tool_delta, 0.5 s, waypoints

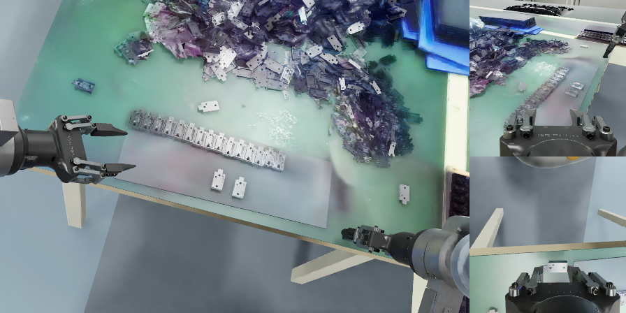R 432 835 202, -14 93 33, -97 -20 14, 36. L 26 771 298, 82 50 26, 30 0 -95, 53. Camera 864, 23 90 36, 97 -25 0

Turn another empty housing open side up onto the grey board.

R482569505455526588464 L500500500500500500501
